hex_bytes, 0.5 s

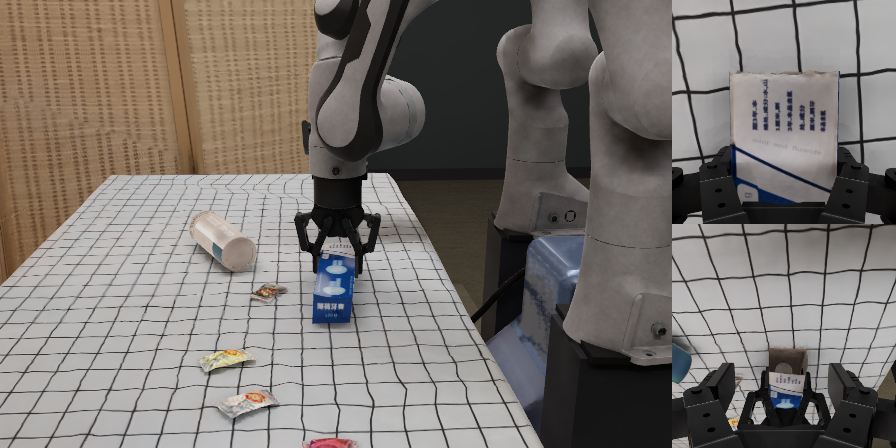R 4 298 1334, -1 79 -61, 100 0 -2, 60. L 4 414 1122, 1 100 1, 100 -1 -6, 50. Camera 438, 0 29 96, 100 0 0

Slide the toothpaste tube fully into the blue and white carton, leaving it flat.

8008008008008008004C87F9802803800800800E15
